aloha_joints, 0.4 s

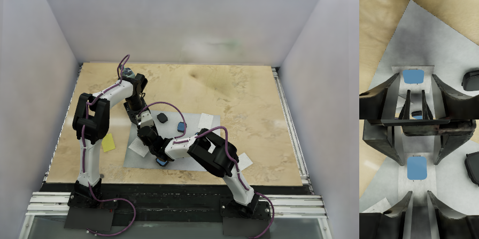R joints 62 125 70 24 30 16, 316 135 23, 78 43 -46, 48 -88 0, 25. L joints -17 125 95 -58 0 -46, 373 167 20, 2 -1 -100, 49 -87 2, 47. Camera -156 -34 966, 50 1 -86, 6 -100 2
[-0.289, 2.188, 1.660, -1.013, -0.005, -0.804, 0.53, 1.085, 2.180, 1.215, 0.422, 0.515, 0.280, 0.28]

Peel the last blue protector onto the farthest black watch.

[-0.291, 2.197, 1.638, -1.004, -0.004, -0.797, 0.53, 1.087, 2.210, 1.205, 0.378, 0.505, 0.279, 0.28]
